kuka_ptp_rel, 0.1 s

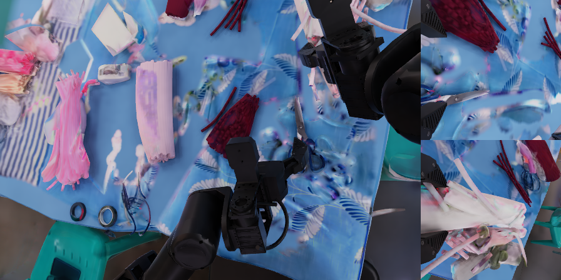R joints -46 -37 30 -96 -80 69 -33, 612 -168 150, 60 23 -77, 35 -94 0, 61. L joints -11 1 -40 -110 59 46 81, 433 -47 47, 64 5 -77, 9 -100 0, 93. Camera 302 -197 720, 19 41 -89, 7 -91 -40

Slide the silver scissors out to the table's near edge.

R: GRIP(20.3)
L: PTP_REL {A1 -1.33, A2 0.17, A3 -1.53, A4 1.35, A5 0.70, A6 -1.66, A7 0.52}
L: GRIP(87.8)
